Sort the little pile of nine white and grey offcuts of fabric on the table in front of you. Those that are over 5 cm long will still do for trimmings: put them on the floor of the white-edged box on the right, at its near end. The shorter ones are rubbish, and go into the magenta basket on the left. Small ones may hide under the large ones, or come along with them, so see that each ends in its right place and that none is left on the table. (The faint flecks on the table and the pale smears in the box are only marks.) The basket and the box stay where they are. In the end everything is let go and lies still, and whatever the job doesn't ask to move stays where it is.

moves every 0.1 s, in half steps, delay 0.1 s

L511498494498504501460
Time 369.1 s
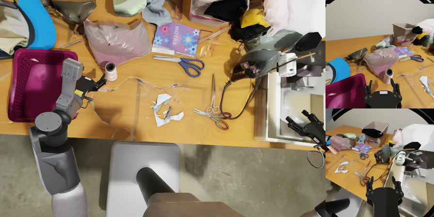C576 R663655261474560576595501531071e653658148 L481685300530557577594497466071e473676174

L523496488497508502460
L545492477491520504463
L558492467486530508482
L567490463484542512492
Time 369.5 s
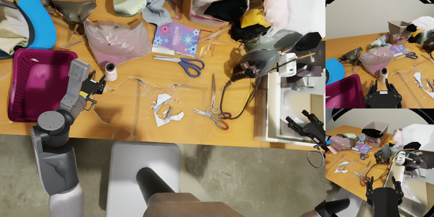C576 R663655261474560576595501531071e653658148 L488685297536561570590496457027e468674175

L575492459482550516500
L572498459481554522500
L567504460482556523500
L562510459485558526500
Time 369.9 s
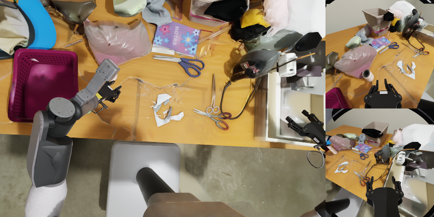C576 R663655261474560576595501531071e653658148 L504684288550574546570497428022e452664184

L562512459486558528500
L562514459489556528500e455416591
L563516461493556528500e475422594
L554518462496550528500
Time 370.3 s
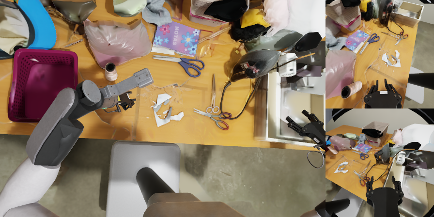C576 R663655261474560576595501531071e653658148 L518688278549586517536498407022e442650201

L557516463498546524500
L556512468500536517500
L553510471500528513500e516472555
L539506479502518509500e508470541
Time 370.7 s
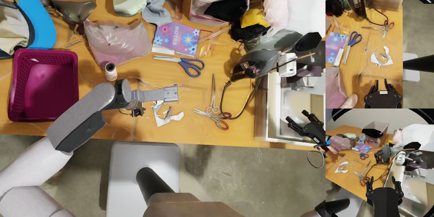C576 R663655261474560576595501531071e653658148 L528691270538593502508499400022e444643214

L523502488503512508500
L512500493500506503500
L508500497
hold
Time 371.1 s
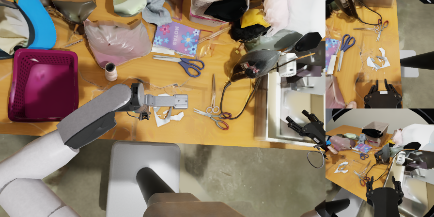C576 R663655261474560576595501531071e653658148 L532692268534594500500500400022e445640219

hold
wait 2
L502504506502504503490
L504510509504508505490
L508520517508518511493
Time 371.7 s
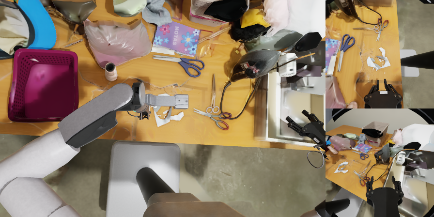C576 R663655261474560576595501531071e653658148 L533693269533594500498501400017e446639221

L510528523512528519500e520464547
L513532528518538524500e529454559
L510532537525546526500
L511532532524546525500
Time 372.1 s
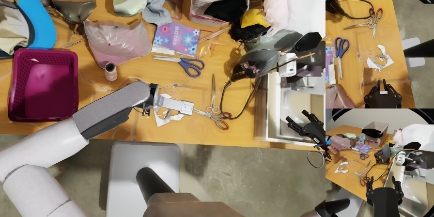C576 R663655261474560576595501531071e653658148 L535699273520598504476509403013e451634229

L512530526523540520500
L511528522519532516500e520468530
L512526519516526511500e517464527
L503516520512516509500
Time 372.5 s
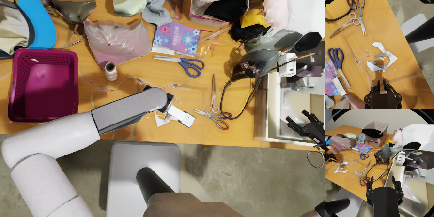C576 R663655261474560576595501531071e653658148 L537705278510598515450518416013e456631235

L502512513508510504500
L503506508504506502500
Le502488506
Le502488506
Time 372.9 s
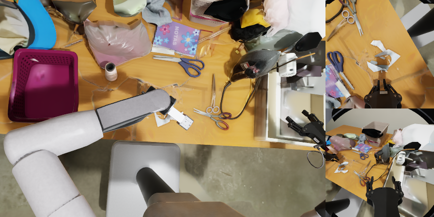C576 R663655261474560576595501531071e653658148 L538707281509598519443520420013e458628237

L498498504
hold
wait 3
L502506499498498501500
L504510499494498502500
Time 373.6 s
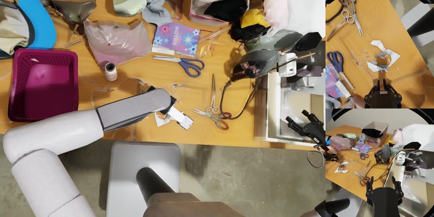C576 R663655261474560576595501531071e653658148 L538707281508598519443520420013e458627238

L508520497486500505500
L509524498483500508500e539482529
L508524501482498509500e544474532
L504518509484500509500
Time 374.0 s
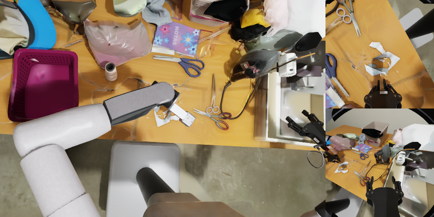C576 R663655261474560576595501531071e653658148 L539711280505599509444510418013e463626241

L504520505488500507500
L503522500489498506500
L503522498492498503500e524484515
L503522498e517478512
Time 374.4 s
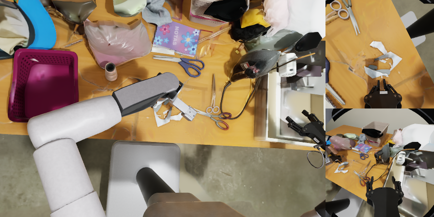C576 R663655261474560576595501531071e653658148 L540715281501600500444501417013e470625245

L496514505
L497510502
L500506500
L500506497e506484505
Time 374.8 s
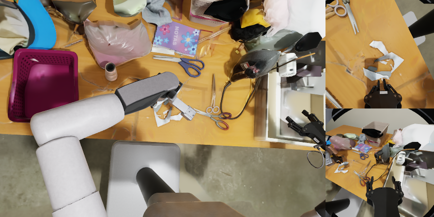C576 R663655261474560576595501531071e653658148 L540718281500600500444500417013e472622246

L500506497e508480507
L496506498
L496506498
L498506497
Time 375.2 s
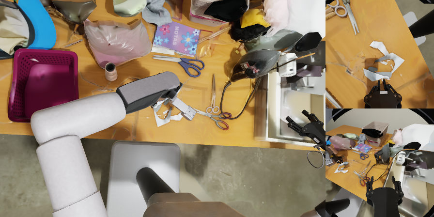C576 R663655261474560576595501531071e653658148 L541718281501600500444500417011e473620247

L498506497
L498506497
L498506497
L496506495
L496506495
L496506495
L496506495
L496506495
L496506495
L496506495
L496506495
L496506495
L496504495
L496504495500502500489
L498504497500502500489
L496504498498500501495
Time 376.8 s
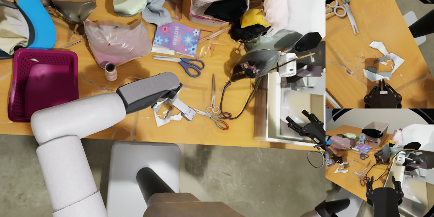C576 R663655261474560576595501531071e653658148 L541718281501600500444501417005e473620247

hold
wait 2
L497498500
L499496498
L499480498504500499498e494472502
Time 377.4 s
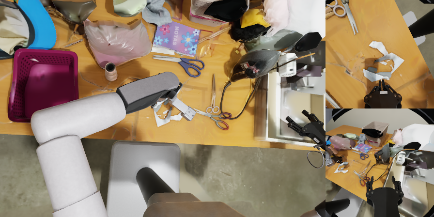C576 R663655261474560576595501531071e653658148 L541718281500600500444500417004e472620247

L500462500510500497498e482462499
L500448507523502490498
L503446508529502486498
L503458500522500489498
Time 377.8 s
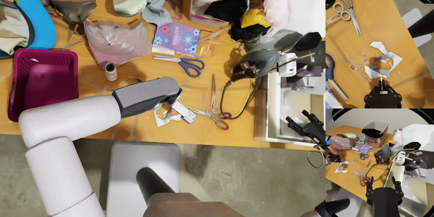C576 R663655261474560576595501531071e653658148 L540712281504599510444511418004e468615246

L504470499515500494498
L504484502508500497498
L504490502
L502494503
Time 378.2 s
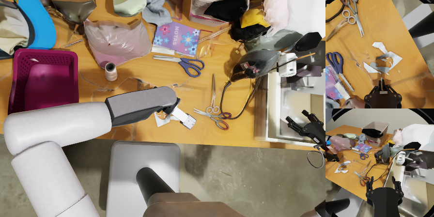C576 R663655261474560576595501531071e653658148 L540708281507598519445520419004e463614243

L502494503
L502494503
L504494502
L501496502
hold
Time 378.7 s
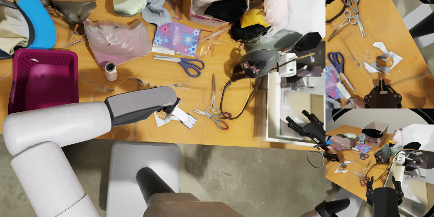C576 R663655261474560576595501531071e653658148 L540708281508598519445520419004e463614243

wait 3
L487494502502498499498
L472486503
L446474508510492497498
L427466509519488496498
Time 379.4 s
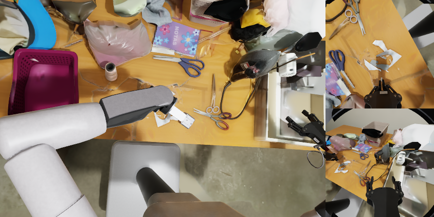C576 R663655261474560576595501531071e653658148 L537705282509597521446523419004e458612240

L402458508515480494498
L384450509507476490498
L376446515501472484498
L376446515497470482498e418498389
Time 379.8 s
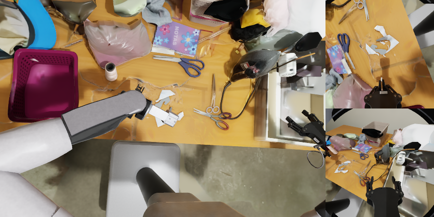C576 R663655261474560576595501531071e653658148 L517697284511595530459532414004e442609227

L375450516493468480498e434504392
L375460513492468479498
L372470516492466479498
L369478515490466477498
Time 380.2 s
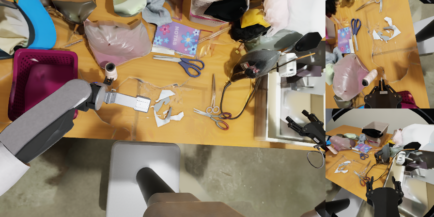C576 R663655261474560576595501531071e653658148 L494687286519594528483531407004e430609206

L368486516492466476498
L363494517493466478498
L364506514489470478498
L365514513487470480498
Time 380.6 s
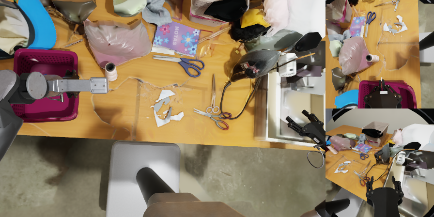C576 R663655261474560576595501531071e653658148 L469684289530591528508526404004e426608195

L381548511484472482498
L402582506480474483498
L443600497472480489498
L471598494470486493498
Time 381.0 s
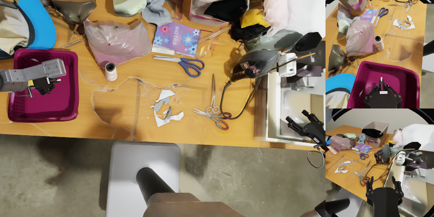C576 R663655261474560576595501531071e653658148 L448694292538589524529513405004e427610198

L495586496479494496498e521538552
L495580496490496500498e515538531
L501562494
L500546493
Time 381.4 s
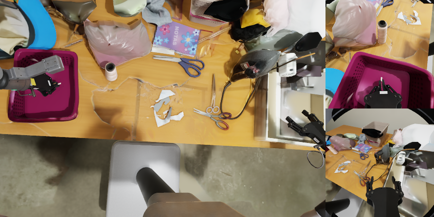C576 R663655261474560576595501531071e653658148 L446709292540590516534501406004e430616207

L501524494499500498515
L501514494497500500515
L500506497498500501512
L500506497
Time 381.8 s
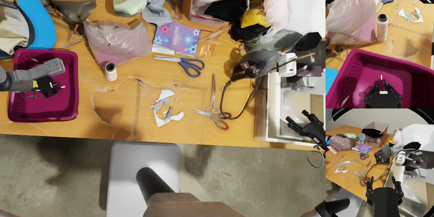C576 R663655261474560576595501531071e653658148 L446713291540590515535501406016e431617208

L500504497
L500504497
L500504497
hold
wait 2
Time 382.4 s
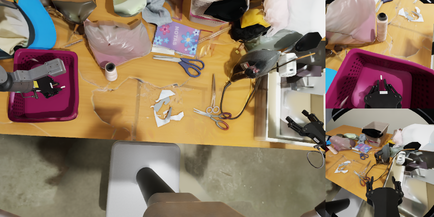C576 R663655261474560576595501531071e653658148 L446714291540591515535500406017e431617208

hold
R492512503 L500486500
R484526505 L500470500
R464550509 L498438504507500502500
R452566513e471512474 L498414507512500503500
R433584517497492500469e476506475 L498402507523500508500
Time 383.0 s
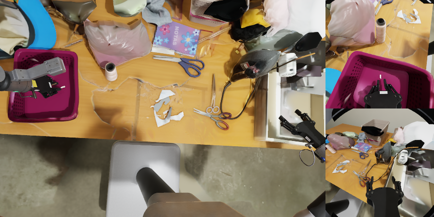C576 R659662263475560576595500531071e650660147 L446707291538591516534502406017e429615204

R423602517492486499469 L498400507532500513500
R413592520488474497479 L500414503531500512500
R410576522485464496495 L501426502523500508500
R409556525484458492500 L500448500514500505500
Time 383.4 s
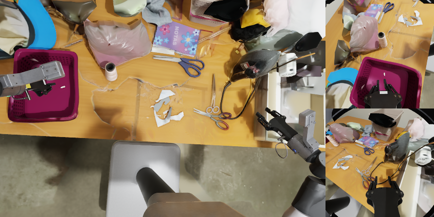C576 R644680267467565569590501543040e649661147 L446690291531589533533522408017e425609191

R410546527483456488500 L500460503510500503500
R410532527484454485500 L500478503
R413524527485452484500 L497488502
R417520529487450482500 L497494502
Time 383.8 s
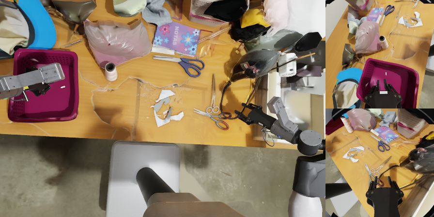C576 R625689271454575547573502569040e660654161 L446684291529588537532527409017e425608187

R418518531488450481500e538450624 L497496502
R421514534492450479500e517458627 L497496502
R422512533493450478500 L498496501
R417510536494450479500 L498496501
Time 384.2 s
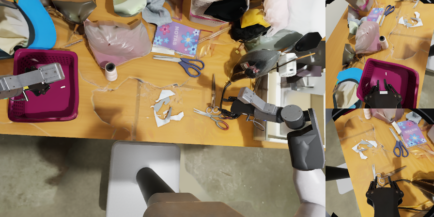C576 R608695275452585522544501590040e665647185 L446684291529588537532527409017e425608187

R412510536496450481500
R409512535498452481500e452474620
R406514535500452480500e451452619
R412516536503454478500
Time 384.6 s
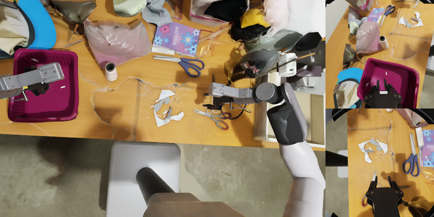C576 R591699280460592503511501599040e656644208 L446684292529588538533528410017e425608187

R410516537503454478500
R411518531501460482500e419456592
R417516532504466485500
R430512527506474488500
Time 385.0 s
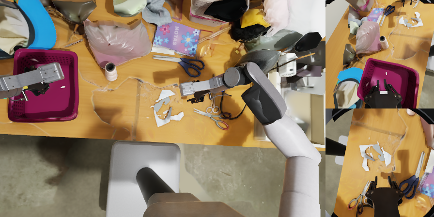C576 R574704286473596494481501598040e643636227 L446683292529588538533528410017e425608186

R439512518503480490500
R455510513501486494500e452470533
R468508511502492496500e465468526
R491502512504496495500
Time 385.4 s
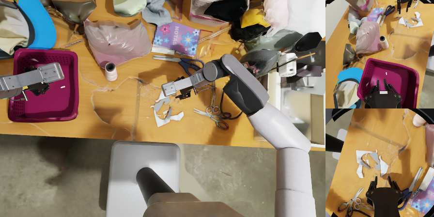C576 R562706289479597493469500595040e631633235 L446683292529588538533528410017e425608186

R498500504
hold
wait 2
R498506501
R496514501
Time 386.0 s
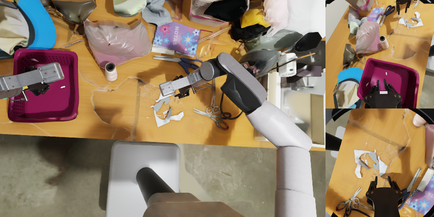C576 R562706290480598494468500595040e629631237 L446683292529588538533528410017e425608186

R494528499
R493538498497498500500e486492508
R496540498e487486510
R504532505
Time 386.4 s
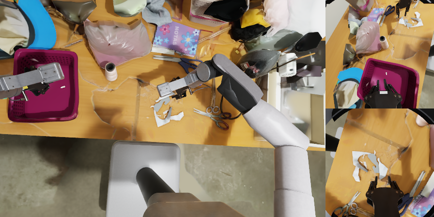C576 R560712290480598492467501594040e627631237 L446683292529588538533528410017e425608186

R501524502
R499522498
R499518498
R499514498e496486505
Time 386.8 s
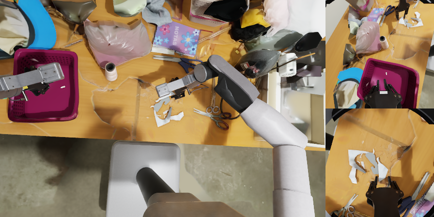C576 R560716290480598493467501594040e626631238 L446683292529588538533528410017e425608186

R499508498e498480507
R506506501
R506506501
R504508499
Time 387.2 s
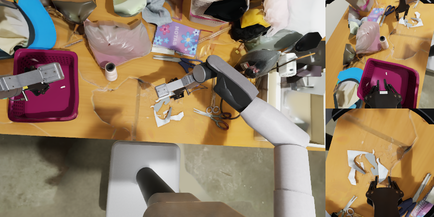C576 R560717290480598492467501594040e625629239 L446683292529588538533528410017e425608186

R504508499
R504508499e500492503
R504508499e500492503
R504508499
R504508499
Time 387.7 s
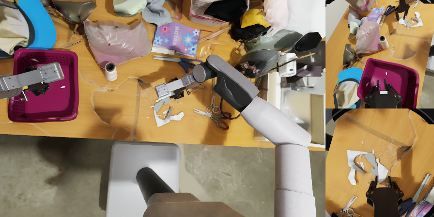C576 R559717290480598492467500594039e625628239 L446683292529588538533528410017e425608186

R504508499
R504508499
R504508499
R504508499
R504508499
R504508499
R504508499
R504508499
R504508499502500499482
R503508498502500499482
R503508498500500497467
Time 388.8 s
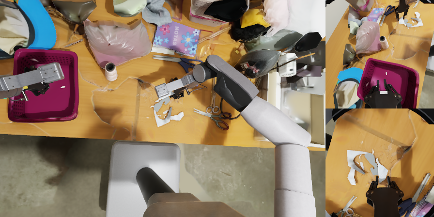C576 R559717291480598493467500594029e625627239 L446683292529588538533528410017e425608186

R503506498499500498476
R502504499500500500486
R502504499500500500486
R502504499500500500487
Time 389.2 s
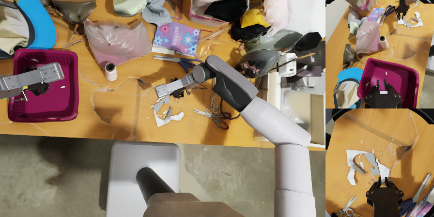C576 R560718290480598493467500594015e625627239 L446683292529588538533528410017e425608186

R502500499
R502496499
R502480499
R502464499e508466507
R497450502e509456508
R500444507
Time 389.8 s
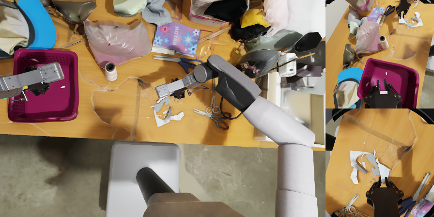C576 R560714290480598492467501594015e626625240 L446683292529588538533528410017e425608186

R500458503
R498472504
R497484502
R496488501
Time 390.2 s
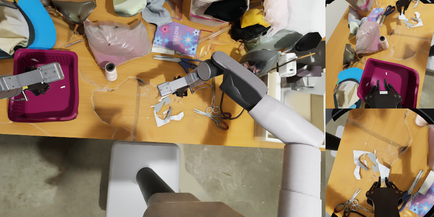C576 R561709290481598493467500594015e627620240 L446683292529588538533528410017e425608186

R496492501
R496492501
R496492501
R496492501
